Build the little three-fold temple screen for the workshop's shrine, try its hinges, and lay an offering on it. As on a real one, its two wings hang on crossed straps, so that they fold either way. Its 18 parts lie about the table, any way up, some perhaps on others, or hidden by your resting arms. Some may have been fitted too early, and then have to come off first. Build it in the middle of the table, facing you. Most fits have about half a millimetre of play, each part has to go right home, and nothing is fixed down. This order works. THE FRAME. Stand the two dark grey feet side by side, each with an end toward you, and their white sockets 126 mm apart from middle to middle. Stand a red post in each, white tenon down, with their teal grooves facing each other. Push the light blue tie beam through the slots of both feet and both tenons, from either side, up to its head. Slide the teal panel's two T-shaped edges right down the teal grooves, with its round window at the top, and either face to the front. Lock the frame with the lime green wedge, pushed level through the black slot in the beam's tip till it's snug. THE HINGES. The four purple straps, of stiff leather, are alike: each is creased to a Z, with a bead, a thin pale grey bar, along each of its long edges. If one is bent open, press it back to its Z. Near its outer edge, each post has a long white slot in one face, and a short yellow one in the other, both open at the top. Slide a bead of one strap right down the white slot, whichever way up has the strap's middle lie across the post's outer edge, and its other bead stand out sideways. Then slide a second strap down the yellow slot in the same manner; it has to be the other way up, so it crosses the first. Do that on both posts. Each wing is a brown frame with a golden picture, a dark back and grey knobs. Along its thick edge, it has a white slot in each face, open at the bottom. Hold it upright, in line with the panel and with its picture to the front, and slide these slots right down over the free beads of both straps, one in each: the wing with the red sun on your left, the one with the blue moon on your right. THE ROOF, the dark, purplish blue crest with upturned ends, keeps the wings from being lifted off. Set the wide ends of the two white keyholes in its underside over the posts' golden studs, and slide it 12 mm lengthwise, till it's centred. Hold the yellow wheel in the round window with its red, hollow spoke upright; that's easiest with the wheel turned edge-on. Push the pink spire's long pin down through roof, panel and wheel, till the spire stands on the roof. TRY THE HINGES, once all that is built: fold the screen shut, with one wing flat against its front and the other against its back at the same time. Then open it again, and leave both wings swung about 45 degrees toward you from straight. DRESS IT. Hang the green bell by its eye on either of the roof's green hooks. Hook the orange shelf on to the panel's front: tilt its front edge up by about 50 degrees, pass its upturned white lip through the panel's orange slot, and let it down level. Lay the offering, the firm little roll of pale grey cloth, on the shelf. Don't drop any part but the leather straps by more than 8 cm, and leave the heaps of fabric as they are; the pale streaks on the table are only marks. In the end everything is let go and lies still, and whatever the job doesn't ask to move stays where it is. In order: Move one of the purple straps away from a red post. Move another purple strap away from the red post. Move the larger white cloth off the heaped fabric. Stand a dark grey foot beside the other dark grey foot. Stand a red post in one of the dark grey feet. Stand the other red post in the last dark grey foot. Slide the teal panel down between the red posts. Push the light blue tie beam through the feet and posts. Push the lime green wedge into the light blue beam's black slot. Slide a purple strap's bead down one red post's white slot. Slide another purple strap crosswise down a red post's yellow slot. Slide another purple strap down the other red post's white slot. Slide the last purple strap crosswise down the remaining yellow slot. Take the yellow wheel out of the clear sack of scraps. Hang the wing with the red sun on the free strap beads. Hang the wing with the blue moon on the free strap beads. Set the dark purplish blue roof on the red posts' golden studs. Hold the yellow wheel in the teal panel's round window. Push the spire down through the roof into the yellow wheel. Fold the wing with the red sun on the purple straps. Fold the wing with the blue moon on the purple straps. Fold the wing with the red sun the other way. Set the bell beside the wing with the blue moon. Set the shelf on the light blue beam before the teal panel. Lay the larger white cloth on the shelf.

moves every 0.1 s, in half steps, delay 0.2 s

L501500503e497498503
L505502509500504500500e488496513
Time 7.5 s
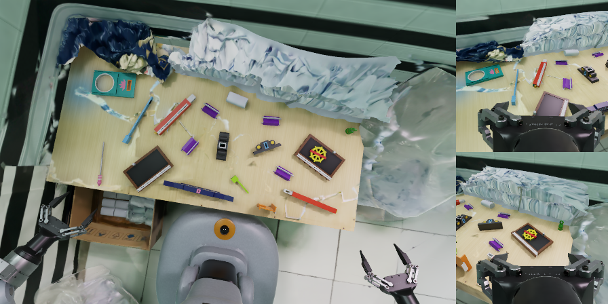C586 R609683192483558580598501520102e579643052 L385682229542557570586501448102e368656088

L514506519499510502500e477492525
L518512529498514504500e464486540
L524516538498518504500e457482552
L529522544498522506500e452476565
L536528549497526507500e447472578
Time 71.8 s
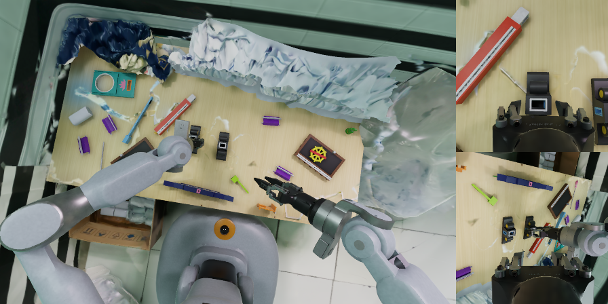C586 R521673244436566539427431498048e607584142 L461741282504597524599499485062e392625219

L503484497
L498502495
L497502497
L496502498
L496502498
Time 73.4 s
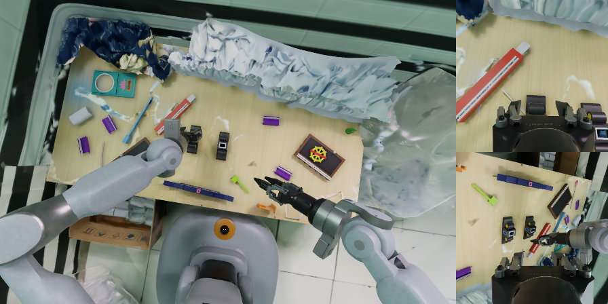C586 R521673244436566539427431498048e607584142 L463729297518586548598487486062e388616215

L506434554538514481500e489470485
L505442536530512484500e491476485
L502466516518508492500e495484491
L502486505507504499500e499494497
L503496499
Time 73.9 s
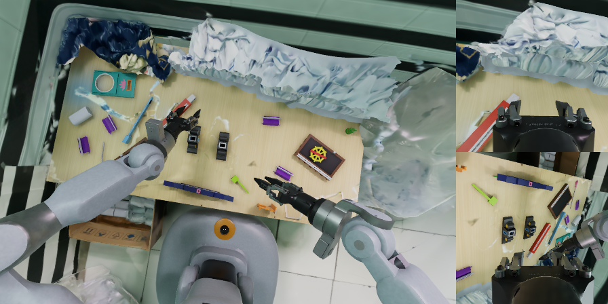C586 R521673244436566539427431498048e607584142 L464715310536563569593477472062e385610212

L504496500
L504496500
L504496500
L504496500
L504496500
L503496499
L502498501
hold
L494504509503502499500e497506501
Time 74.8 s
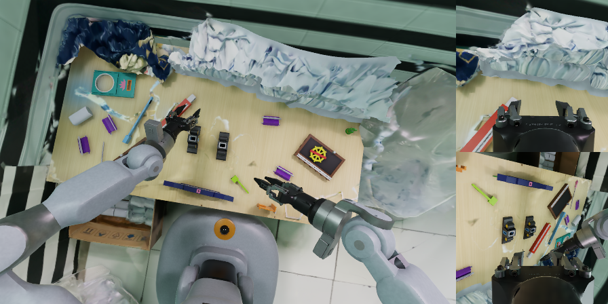C586 R521673244436566539427431498048e607584142 L465714310537563568593478471062e385610212

L475514529512506498500e491522501
L444532546522514498500e483542500
L417558540527522502500e476558497
L399582515527530509500e471566492
L398598480520536515500e471566491
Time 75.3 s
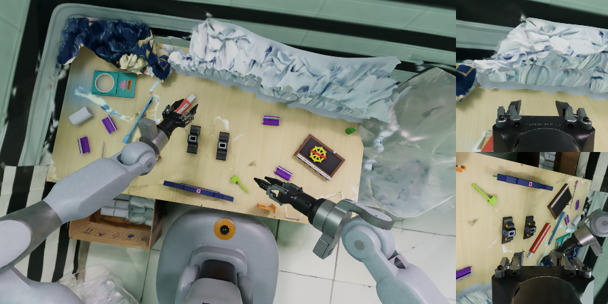C586 R521673244436566539427431498048e607584142 L458717316547551572588482455062e382616211

L399606452512538518500e473558487
L416594442508534516500e479546487
L441564459504520512500e488530493
L473528482500506506500e495512496
L494504500
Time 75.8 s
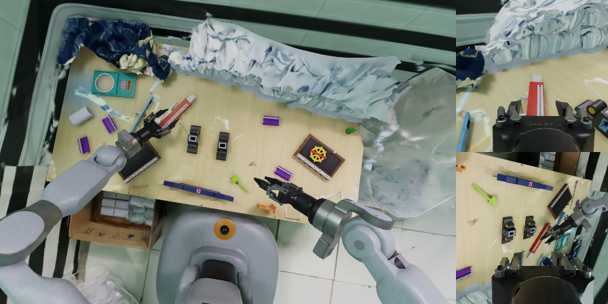C586 R521673244436566539427431498048e607584142 L439739306563550560570498429062e377628209

hold
hold
hold
L504504506500500500486
L509510510500500500486
L514514514500500500491
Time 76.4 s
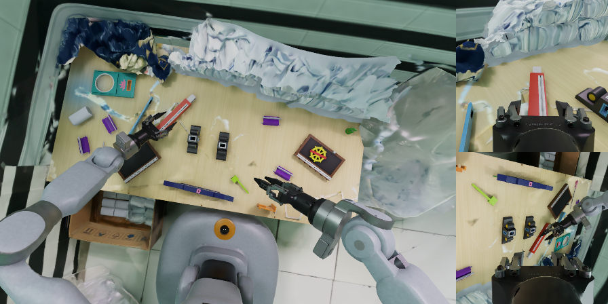C586 R521673244436566539427431498048e607584142 L438740306562550560570499429058e377630209

L514512514
L513510512
L509506506
L507508505
L506508507
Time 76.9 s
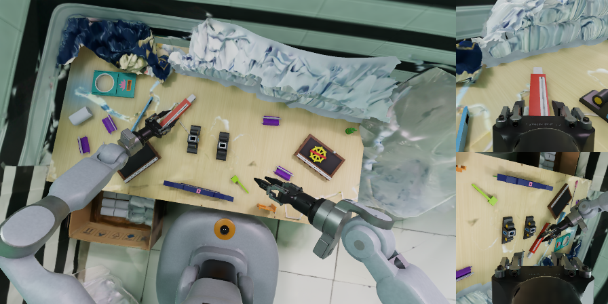C586 R521673244436566539427431498048e607584142 L442742309562550560570499428049e379632212

L507508505
L507506505
L507506505
L506506507
L505506504
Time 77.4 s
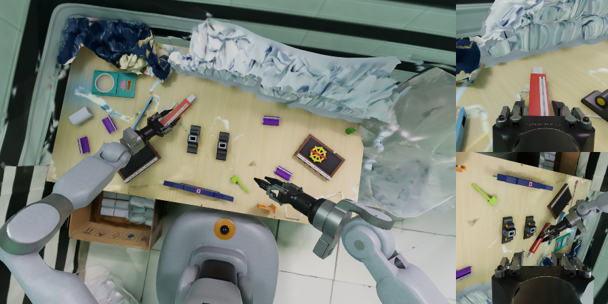C586 R521673244436566539427431498048e607584142 L443744310562550560570499429049e381634213

L504502502500500500460
L502502501500500500460
L500502500500500500463
L500500500500500500467
L500500500500500500467
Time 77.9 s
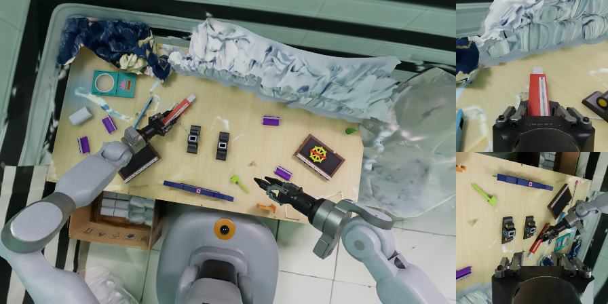C586 R521673244436566539427431498048e607584142 L444744311562550560570499429034e382634213

L500500500500500500467
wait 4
L500490500e497492497
L501458498e485468490
L504418495498498499490e469438475
L512384487e456418459
L525366471e451412445
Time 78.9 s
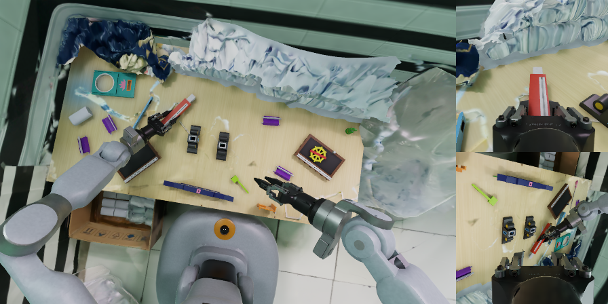C586 R521673244436566539427431498048e607584142 L443737310561551560571498429034e378628210

L534366460e450420437
L539378451e455436434
L539402453503504499490e464454444
L529436466e478474463
L512472486e491490485
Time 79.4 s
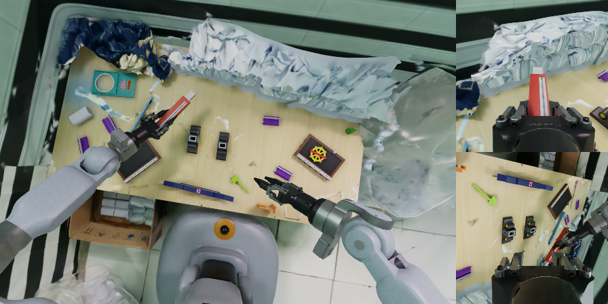C586 R521673244436566539427431498048e607584142 L450708301562551560570499429034e369612198

L502494496
hold
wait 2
R501504507e499500508
R502516527497504503500e492500531
R502534553491506505500e482500566
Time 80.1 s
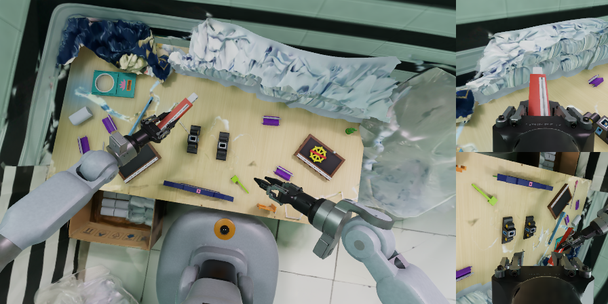C586 R521673244436566539427431498048e606584146 L451704299562550560570499428034e367609195

R498554575488508508500e472508596
R485574589487508510500e464524619
R470594594486508514500e456544633
R453608595485508516500e450566639
R436618588486506518500e445586635
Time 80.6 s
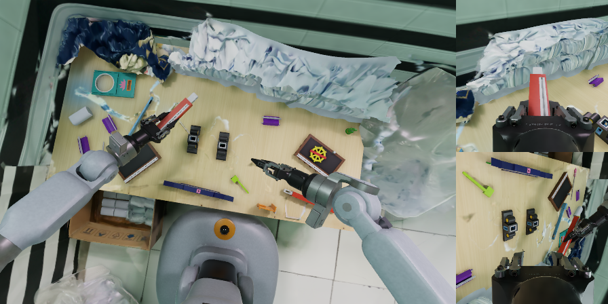C586 R517687263432564537435425510048e599590166 L451704299562550560570499428034e367609195

R420618575489504521500e442602621
R418614559490506520500e444606600
R420600543491506518500e449600577
R432574529494504515500e458582554
R459546516496502509500e475552531
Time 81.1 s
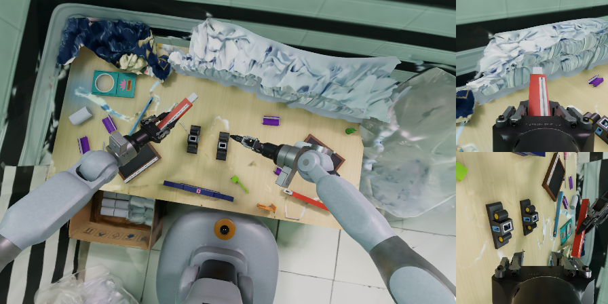C586 R498714280424555534449416520048e587609193 L451704299562550560570499428034e367609194

R484518508e488524513
R495502507
R498496504
R497498501
hold
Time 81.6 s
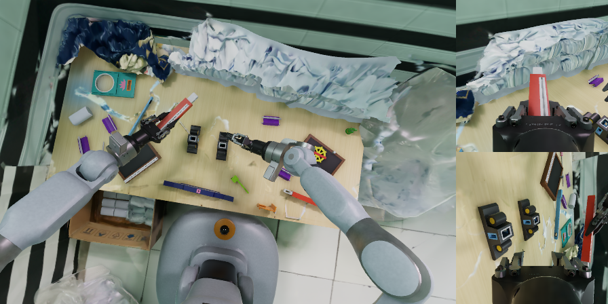C586 R493720282422552534452415522048e582618198 L451704299562550560570499428034e367608194

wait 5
L512488496504506502490e502494501
L544458483510524506490e509478499
L579422461518546514490e520452499
L594400439523562522490e528430494
L582398415528574533490e533414483
L550410399527576545490e535404471
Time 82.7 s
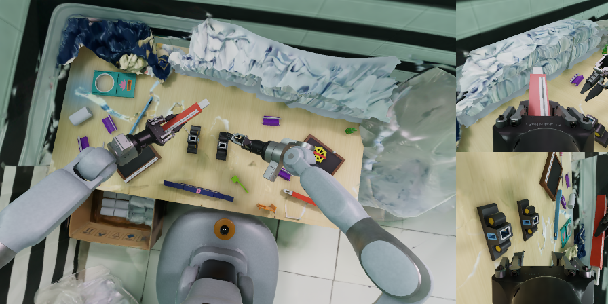C586 R493719282422552534453415522048e582618198 L465692290573552544544514411034e370600193

L505430398525572555490e537400457
L461444411525564562490e537404446
L424456428520552562490e534414438
L411458449515538558490e529430440
L415464470513524547490e523448449
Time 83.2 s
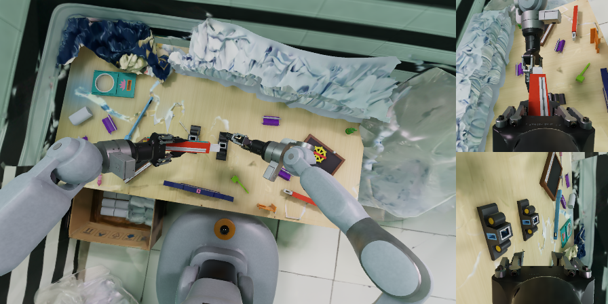C586 R493719282422552534453415522048e582618198 L463677264556582513469535412034e378579184

L446474484508512527490e514468467
L479490494502504512490e507488488
L496500498
hold
hold
